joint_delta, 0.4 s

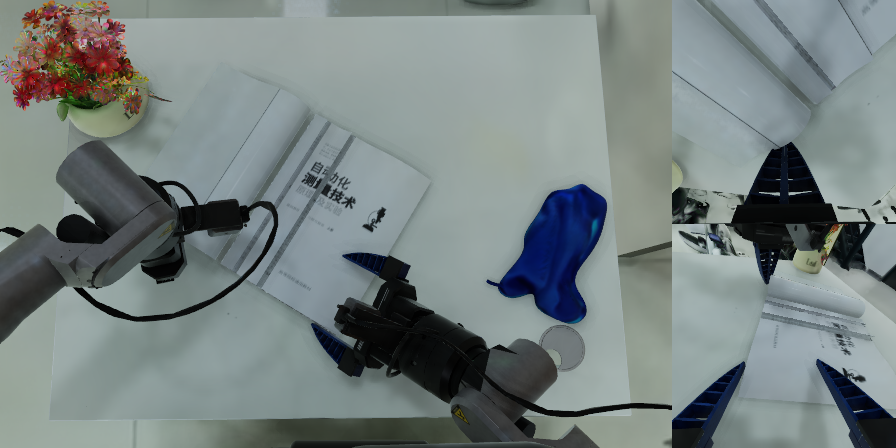R joints 4 -26 39 -106 148 -28 46, 285 20 22, 48 67 -58, 87 -43 22, 102. L joints -44 54 -56 -90 -119 -74 -56, 359 250 19, 0 0 -100, -97 -24 0, 0. Camera 172 23 1043, 21 0 -98, -2 -100 0

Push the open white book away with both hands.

R515529475502524490512500 L450447494599522510595500
